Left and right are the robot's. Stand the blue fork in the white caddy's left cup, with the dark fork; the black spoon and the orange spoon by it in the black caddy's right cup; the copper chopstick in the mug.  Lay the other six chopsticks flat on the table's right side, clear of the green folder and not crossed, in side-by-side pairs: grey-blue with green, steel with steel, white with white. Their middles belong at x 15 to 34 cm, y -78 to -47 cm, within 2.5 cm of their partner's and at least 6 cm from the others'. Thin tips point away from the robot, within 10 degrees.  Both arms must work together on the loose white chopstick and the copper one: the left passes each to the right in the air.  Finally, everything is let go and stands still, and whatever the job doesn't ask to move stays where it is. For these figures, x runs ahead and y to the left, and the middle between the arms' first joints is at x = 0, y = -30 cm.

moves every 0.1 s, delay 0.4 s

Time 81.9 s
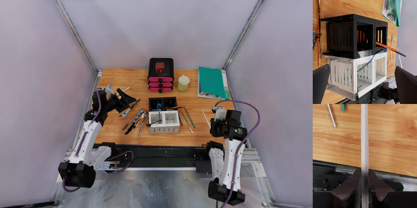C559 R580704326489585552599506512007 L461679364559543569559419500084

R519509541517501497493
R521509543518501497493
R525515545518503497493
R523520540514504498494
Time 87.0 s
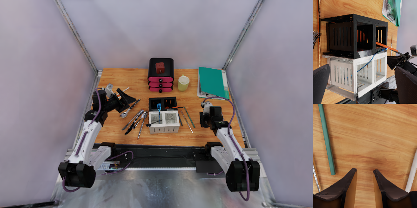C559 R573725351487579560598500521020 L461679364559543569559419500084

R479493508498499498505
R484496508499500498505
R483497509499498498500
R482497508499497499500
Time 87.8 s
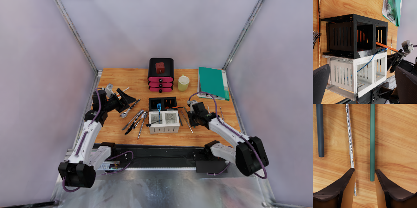C559 R557727351484587548595500531025 L461679364559543569559419500084

R494498510
R494500510502498500500
R493502509502497500500
R494500508501497499500
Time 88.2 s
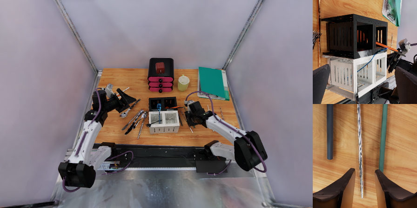C559 R554728351484588545594500533025 L461679364559543569559419500084

R495498506
R496497505
R496496506502498500500
R496495506502498500500
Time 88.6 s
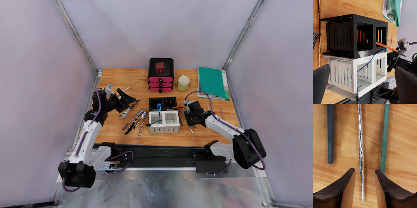C559 R554729352484588545594500533025 L461679364559543569559419500084

R496495506502498500500
R496495506
R497496505
R498497504
R499499501
hold
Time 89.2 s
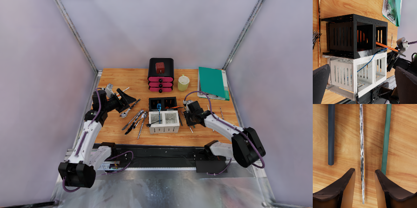C559 R553729352484588545594500534025 L461679364559543569559419500084

hold
hold
hold
R498501500
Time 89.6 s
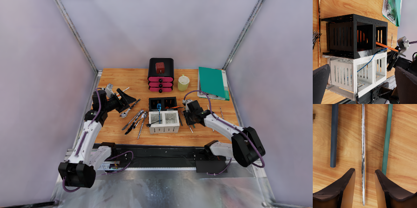C559 R552728353483587546594500535025 L461679364559543569559419500084

R496503498500501500500
R496508499
R498511499
R502514499500503500500
R504515497500503500500
R505518495499503499500
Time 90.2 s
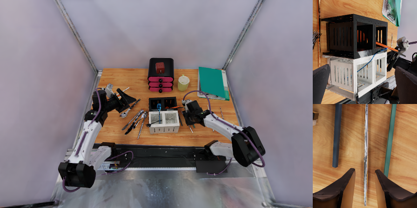C559 R551728353482587546593500537025 L461679364559543569559419500084

R505519493498503499500
R505519493498503499500
R505516493498503499500
R506513493498503499500
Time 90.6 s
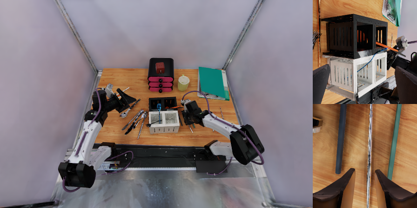C559 R550730355481586547593500537025 L461679364559543569559419500084

R506510493498503499500
R506510492498502498500
R507510491498502498500
R507510491497502498500
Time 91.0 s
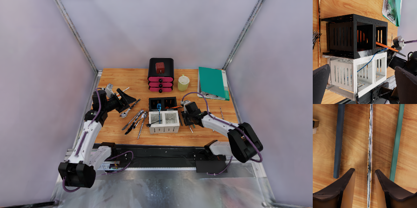C559 R550732355481586547593500537025 L461679364559543569559419500084

R506509492497502499500
R504505495
R503503497
R503503497
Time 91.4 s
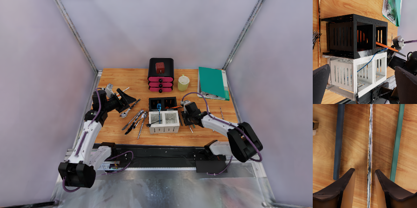C559 R550733355482586548593500536025 L461679364559543569559419500084

R503503497499501499475
R502503497500501500475
R501503496501500501484
R500503496502500502495
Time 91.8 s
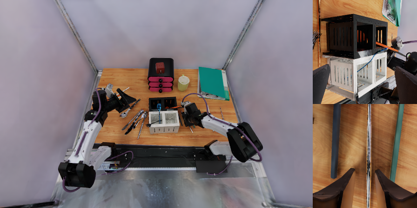C559 R550734354482587547594500535025 L461679364559543569559419500084

R500501496503499502495
R500499496503499502495
R500484496503499502495
R500469496503499501495
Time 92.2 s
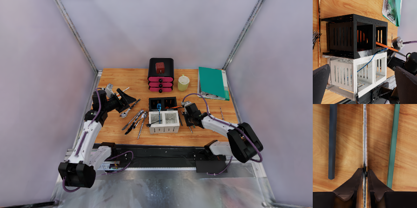C559 R551734354483586549594499534005 L461679364559543569559419500084

R511458499503501501495
R521451504504503501495
R534461508503505501495
R543476506500505500495
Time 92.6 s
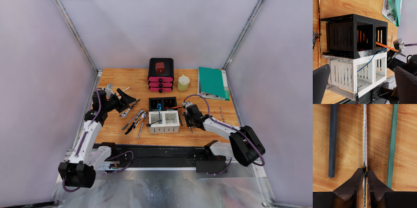C559 R552733353482584552594500534005 L461679364559543569559419500084

R545488503498503499495
R528491501
R525489504501498500495
R527486508502498501495
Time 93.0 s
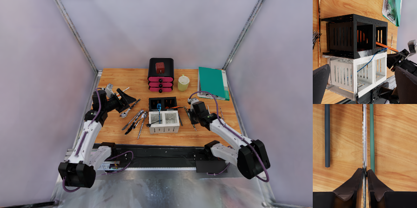C559 R556722355483580557596500529005 L461679364559543569559419500084

R537485511503501502495
R529485511503500501495
R526486511503498501495
R528487512503497501495
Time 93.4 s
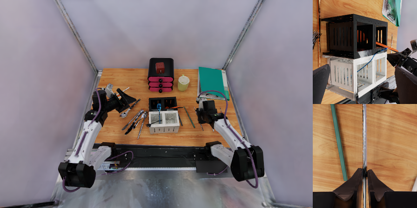C559 R571723355490583555598499520005 L461679364559543569559419500084

R537486513503500501495
R530486512504499500495
R528485513505497500495
R530485514505498501495
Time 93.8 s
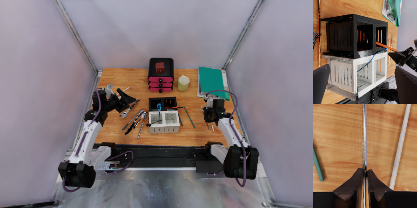C559 R582722356493583555599499513005 L461679364559543569559419500084

R541484516505501501495
R531485515505500500495
R531486516505498500495
R533487517505499499495
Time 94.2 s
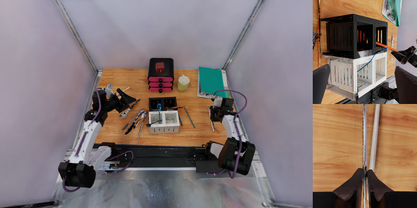C559 R593722357496584555600500507005 L461679364559543569559419500084

R539488518505501499495
R534498516503500499495
R524505515502498499495
R516505514502497499495
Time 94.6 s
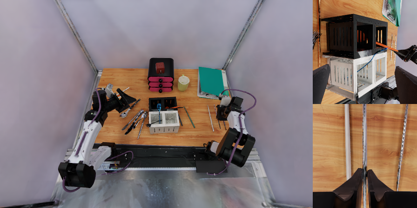C559 R603722358499584554600501501005 L461679364559543569559419500084

R511505513502497499495
R510502513503497498495
R509503512503497498495
R507504510502497498495
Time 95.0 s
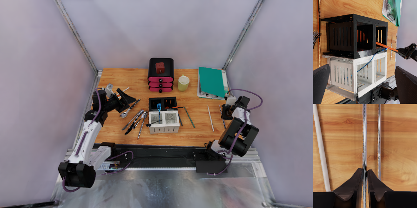C559 R612726360500586550600502497005 L461679364559543569559419500084

R506503509502498498495
R505503507501498498495
R504504505
R503506504
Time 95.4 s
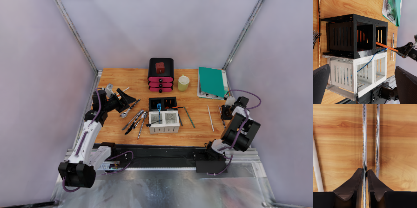C559 R613730361499587549600502498005 L461679364559543569559419500084

R502505503
R501505503
R501501503
R501500503
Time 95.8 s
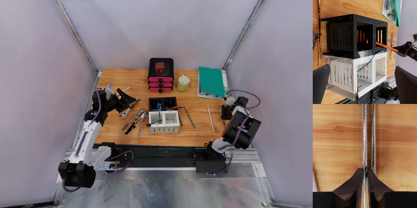C559 R615731362500587549600501497005 L461679364559543569559419500084

R501499503
R501499502
R500499502
hold
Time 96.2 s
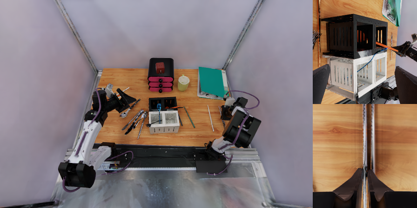C559 R615733362501587549600501497005 L461679364559543569559419500084

R500499502
hold
R500499502
R499498502
R499498502
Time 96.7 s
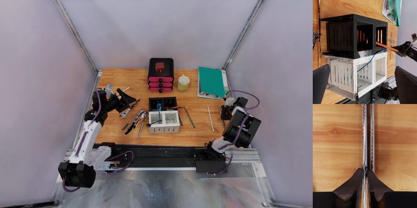C559 R615733362501587549600500498005 L461679364559543569559419500084

R499498502
R499498502
R500498502
R500498501
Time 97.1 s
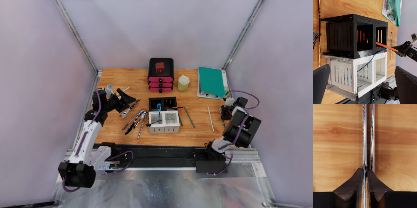C559 R615733362501587549600500499005 L461679364559543569559419500084

R501498501
R501499501
hold
hold
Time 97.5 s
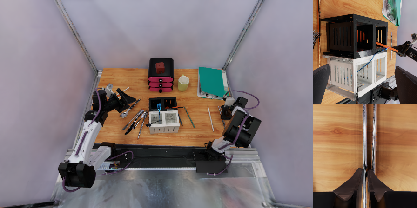C559 R615733362500587549600500500005 L461679364559543569559419500084

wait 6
R501499501500500500514
R501499501500500500509
R501499501500500500507
hold
hold
hold
hold
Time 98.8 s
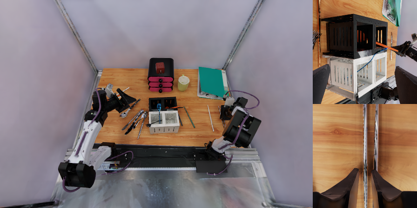C559 R615733362500587550600500500015 L461679364559543569559419500084

R499499499
R499497499
R493488499499499500500
R487479498498498500500
R473477498497497500500
R462478498496495499500
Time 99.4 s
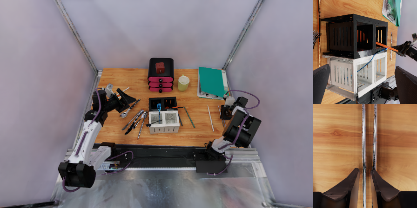C559 R615732363500587550600500500014 L461679364559543569559419500084

R457486495494496499500
R456494491492497499505
R458498490492499499505
R457499490492499498500
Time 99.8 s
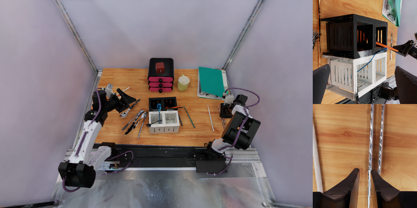C559 R611728365498586550600500504014 L461679364559543569559419500084

R470500490494501498500
R470501489494501498500
R469501490494501497500
R462500491493499497500
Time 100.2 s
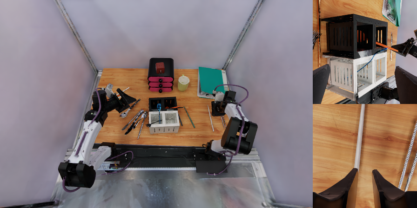C559 R596724366493588546599500514018 L461679364559543569559419500084

R469500492494499497500
R472498494495501497506
R472498496495502496506
R466500496494500496505
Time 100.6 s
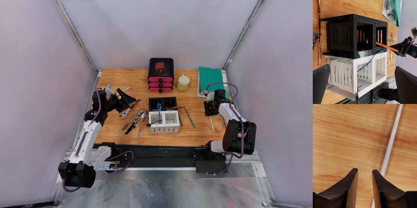C559 R584724365491591542598500519018 L461679364559543569559419500084

R471501495494500497500
R479504495494501497500
R485506495495502496500
R485507496496501496500
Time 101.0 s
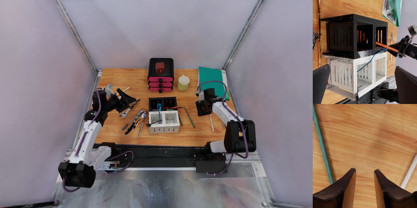C559 R571723365489592538597501525023 L461679364559543569559419500084

R486506496496500496500
R491505497497501496500
R494503499498502496500
R498503498498502496500
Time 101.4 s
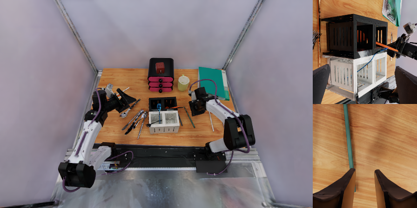C559 R562724364488594533596502529024 L461679364559543569559419500084

R500505497498502496500
R501507497498501496500
R501509497498501496500
R500510498499500496500
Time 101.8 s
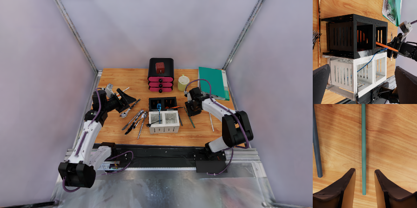C559 R557725364487594531595502532024 L461679364559543569559419500084

R502507499500501497500
R503505500501501497500
R504504499500501497500
R504504498500501497500
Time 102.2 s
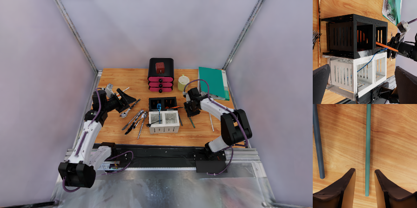C559 R556727363488595528595502532024 L461679364559543569559419500084

R505504498500501497500
R504504498500501497500
R504504498500501497500
R504504497499501497500
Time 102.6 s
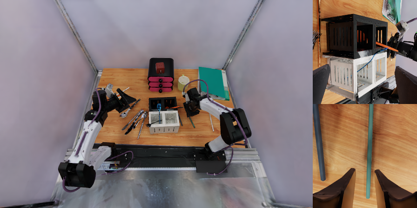C559 R555727364488595528594502533024 L461679364559543569559419500084

R503504496
R502504496
R501503496
R501502497
R501501498
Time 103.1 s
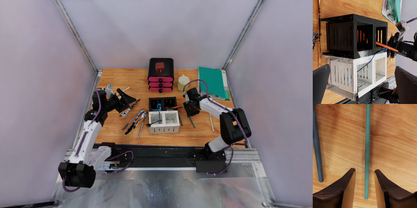C559 R556728364490595529595500532024 L461679364559543569559419500084

hold
hold
R501505497
R502510496
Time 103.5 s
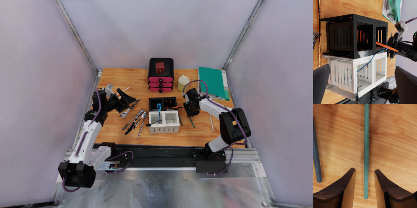C559 R556728364491595529595499532024 L461679364559543569559419500084

R502513497
R501511500
R500508504
R500507504503500501500
R500507504503500501500
R501507504
R500504505
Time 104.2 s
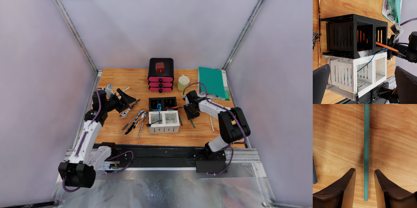C559 R557732361492596526595499532024 L461679364559543569559419500084

R500501506
R500501506
R500501506
R500501505
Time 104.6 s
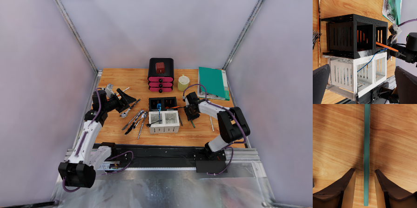C559 R557735360492596526595499532024 L461679364559543569559419500084

R500501505
R500501505
R500501505
R499501505503500501476
R499501505503500501476
R499501505504500502485
R499501503503500502495
R499498503504500503495
R499495503504500503495
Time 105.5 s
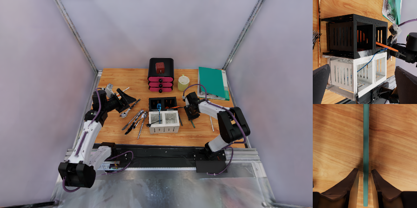C559 R558735361492596527595499532010 L461679364559543569559419500084

R502483502504502503495
R505471502504504502495
R516468501503511502495
R526468501502518502495
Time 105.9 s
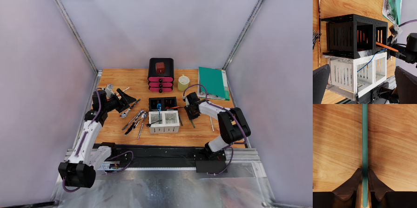C559 R558735361492595529595498532006 L461679364559543569559419500084

R532477503501523502495
R532485503500523501495
R523488503500518500495
R515495504500512500495
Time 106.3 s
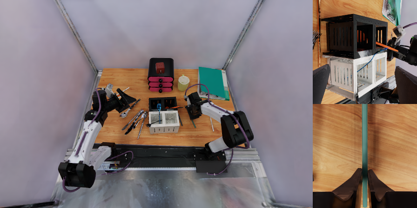C559 R560731360492595531596499527006 L461679364559543569559419500084

R509499505500508500495
R508502506500506500495
R507505505499505500495
R506503506500504499495
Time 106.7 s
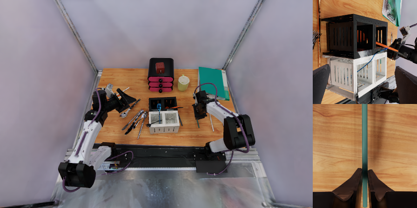C559 R568729359498595530600500507006 L461679364559543569559419500084

R504503506501503500495
R504503506
R504505506
R504505504
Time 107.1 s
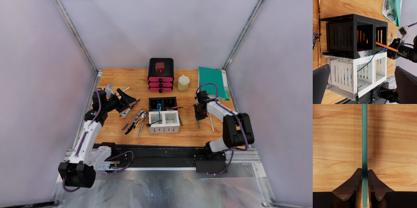C559 R570731359499596527600500503006 L461679364559543569559419500084

R503504504
R503502504
R503501505
R503500504
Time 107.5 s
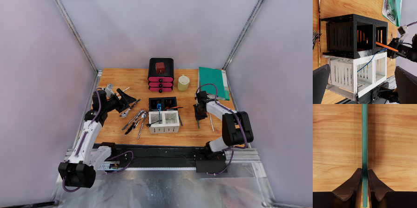C559 R570733360499596527600500502006 L461679364559543569559419500084

R503499503
R503499503
R503499502
R503499502
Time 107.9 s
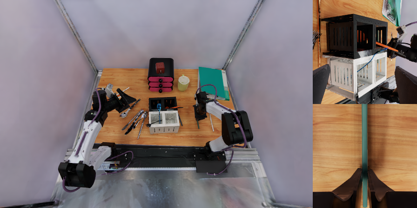C559 R570734360499596527600500502006 L461679364559543569559419500084

R502499502
R502499502
R501499501
hold
